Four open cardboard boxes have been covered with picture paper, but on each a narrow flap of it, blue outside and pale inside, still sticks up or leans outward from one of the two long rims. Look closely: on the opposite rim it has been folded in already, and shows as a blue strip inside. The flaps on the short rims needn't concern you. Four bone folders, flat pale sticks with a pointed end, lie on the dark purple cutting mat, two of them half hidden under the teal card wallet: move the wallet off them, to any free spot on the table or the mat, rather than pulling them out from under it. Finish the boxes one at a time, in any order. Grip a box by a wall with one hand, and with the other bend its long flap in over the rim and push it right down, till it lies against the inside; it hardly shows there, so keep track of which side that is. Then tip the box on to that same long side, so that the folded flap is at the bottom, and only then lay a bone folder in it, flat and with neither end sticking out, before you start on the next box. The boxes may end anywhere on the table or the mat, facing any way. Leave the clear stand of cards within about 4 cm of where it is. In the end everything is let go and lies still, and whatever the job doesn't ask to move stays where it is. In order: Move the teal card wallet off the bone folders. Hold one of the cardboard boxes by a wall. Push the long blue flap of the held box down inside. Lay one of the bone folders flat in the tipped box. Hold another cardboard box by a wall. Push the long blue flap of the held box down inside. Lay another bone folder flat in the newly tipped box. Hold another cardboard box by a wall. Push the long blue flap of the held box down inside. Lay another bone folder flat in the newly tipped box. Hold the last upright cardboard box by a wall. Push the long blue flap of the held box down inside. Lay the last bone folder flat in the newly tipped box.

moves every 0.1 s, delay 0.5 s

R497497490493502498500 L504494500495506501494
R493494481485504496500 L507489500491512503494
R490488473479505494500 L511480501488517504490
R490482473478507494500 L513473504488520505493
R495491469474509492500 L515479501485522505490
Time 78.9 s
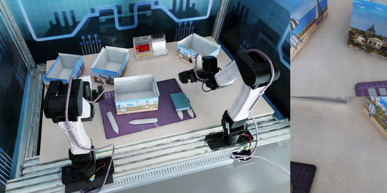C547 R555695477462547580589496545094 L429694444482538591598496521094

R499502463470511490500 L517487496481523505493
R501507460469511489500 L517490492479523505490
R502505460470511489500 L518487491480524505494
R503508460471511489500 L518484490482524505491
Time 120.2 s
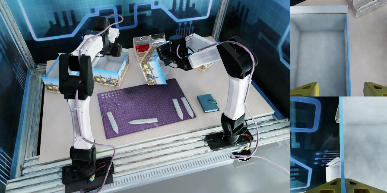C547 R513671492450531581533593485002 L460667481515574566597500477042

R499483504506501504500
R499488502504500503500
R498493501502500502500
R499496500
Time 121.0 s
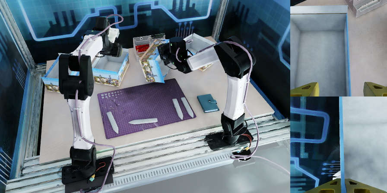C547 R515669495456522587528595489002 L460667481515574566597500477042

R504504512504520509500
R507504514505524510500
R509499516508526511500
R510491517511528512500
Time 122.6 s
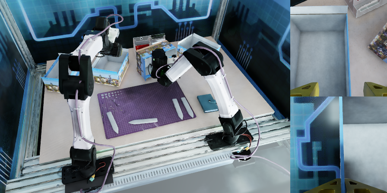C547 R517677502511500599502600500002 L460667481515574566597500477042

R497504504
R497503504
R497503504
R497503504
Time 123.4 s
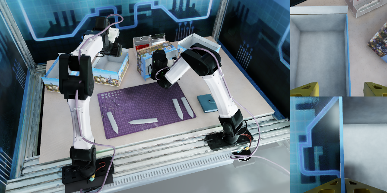C547 R518679502513498599499600502002 L460667481515574566597500477042

R500504501498500497500
R500504501498500498500
R500503501
hold
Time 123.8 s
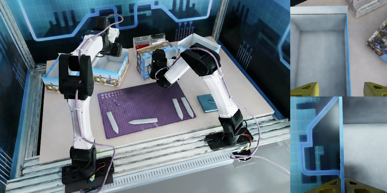C547 R518678503514498599498600503002 L460667481515574566597500477042

hold
hold
hold
hold
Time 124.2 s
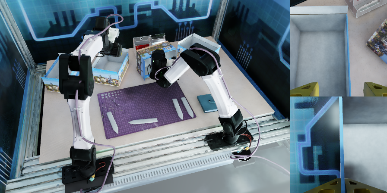C547 R518679503513499599500600502002 L460667481515574566597500477042

R500499500500500500540
R500499500500500500540
R501500500500500500540
R501502499500500499539
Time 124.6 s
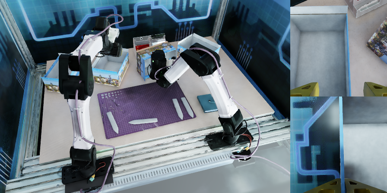C547 R517680503513499599500600501002 L460666481515574566597500477042

R501502499500500499530
R501502499500500499511
R501502499
R501502499
R501502499
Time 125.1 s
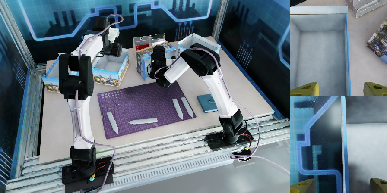C547 R517679503513499599500600501058 L460666481515574566597500477042

R508501488
R514501476
R520499465
R521484459
R516471466504501506500
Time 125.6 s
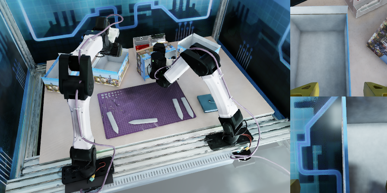C547 R517679503513499599500600501079 L460666481515574566597500477042

R516470465502498504500
R517478463499495500500
R514486469497495498500
R506492475494491495500
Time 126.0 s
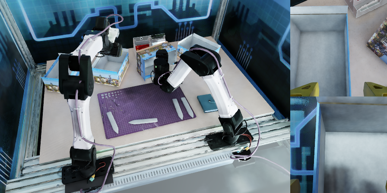C547 R522686496513503599506600497079 L460666481515574566597500477042

R500499479490487491500
R499506477486484487494
R497509476485481486495
R496513475484480484494
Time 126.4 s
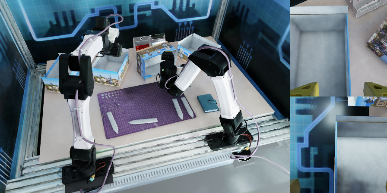C547 R528680485511503599506600497079 L460666481515574566597500477042

R497518474482479483500
R498519474482479481500
R500519474481480481500
R501521472481480480495
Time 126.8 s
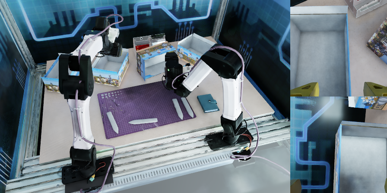C547 R531678480503508600513599491075 L460666481515574566597500477042

R504523472481480480495
R507525472481480480495
R509525471480481479500
R508524470480481480500
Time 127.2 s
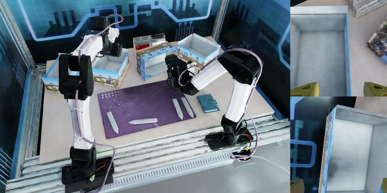C547 R530679473487522597528594483071 L460666481515574566597500477042

R507521469481481480500
R506515471482481482495
R505508473483481483495
R506505474484481484495
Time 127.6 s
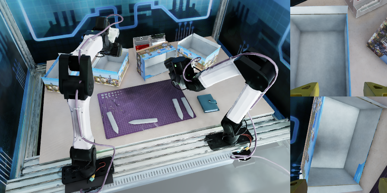C547 R530681467474538589546586477065 L460666481515574566597500477042

R507505473484481484500
R508507471483481484500
R508506470483482484500
R508505470483482485495
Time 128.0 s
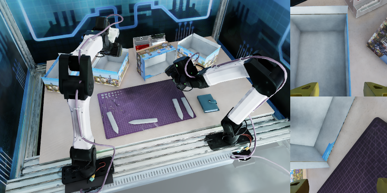C547 R532688459469558576566570473061 L460666481515574566597500477042

R509505469483482484495
R511508469482482484495
R512510468482482483500
R513512467481482482500
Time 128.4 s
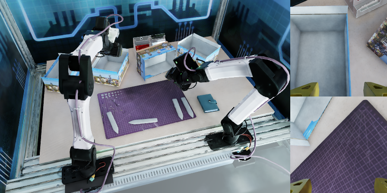C547 R532690453468573561581555478058 L460666481515574566597500477042

R513511467481482482500
R513509467481482482495
R513508466481482483495
R514507466482484483495
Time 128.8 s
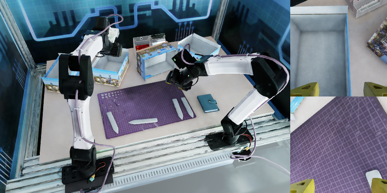C547 R533691446469584545590540486052 L460666481515574566597500477042

R513505467483485485500
R511503469485487487500
R510501475488491490500
R510500477489492491500
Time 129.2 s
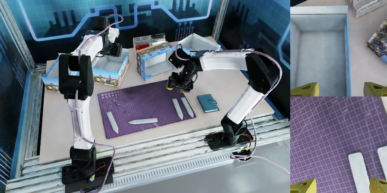C547 R535694441478593528597524497048 L460666481515574566597500477042

R509499478489493491500
R509499477489492491500
R509499477489492491500
R510499477489493491500
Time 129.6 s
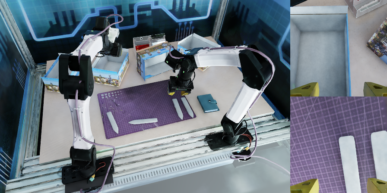C547 R537697436487598516599512508044 L460666481515574566597500477042

R509498480490495493500
R508497483492497495500
R508496485493498496500
R507496486494499496500
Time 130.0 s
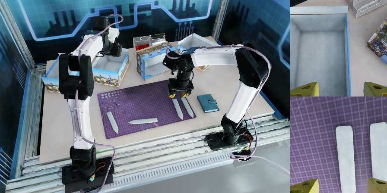C547 R537698433492599510599506515044 L460666481515574566597500477042

R507496486494499496500
R507496486494499496500
R506496488495500497500
R506498490496500497500
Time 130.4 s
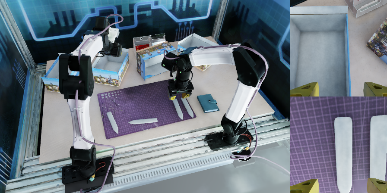C547 R538698431496600506598503519044 L460666481515574566597500477042

R505499493497500498500
R503499496
hold
hold
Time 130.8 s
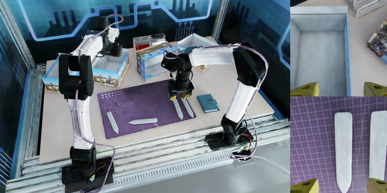C547 R538698430497600503598503520044 L460666481515574566597500477042

hold
hold
hold
hold
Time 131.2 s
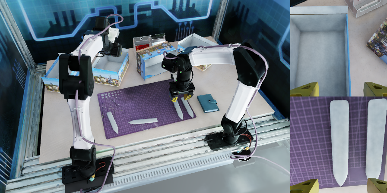C547 R540697428499600500598501521044 L460666481515574566597500477042

hold
R500514496
R500528491
R500538488
R500539490
R497535497502502501500
R496527501502502502500
R497525501502502501500
R498523501
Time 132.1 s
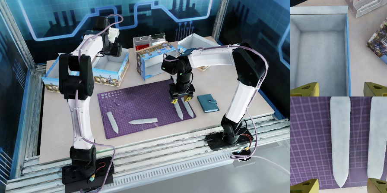C547 R540701425500600499598500522044 L460666481515574566597500477042

R500521501
R502517500
R502512500
R503510499500502500494
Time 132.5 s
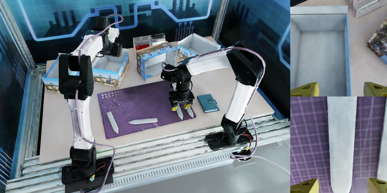C547 R540709423500600499598500522044 L460666481515574566597500477042

R504510499500502499494
R504510498500502499488
R504508499500502499488
R502505500500501499488
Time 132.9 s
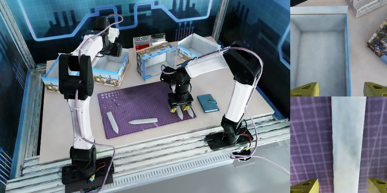C547 R539712424499600500598501522044 L460666481515574566597500477042

R501504499500501500488
R502504499499500500488
R502501499499500499491
R502501499499500499494
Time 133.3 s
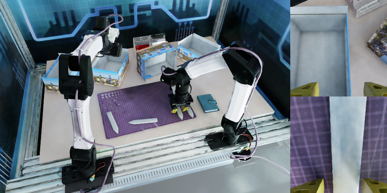C547 R539713424499600500598501521032 L460666481515574566597500477042

R503501499500500499494
R502491500500500500504
R502481500
R502481500
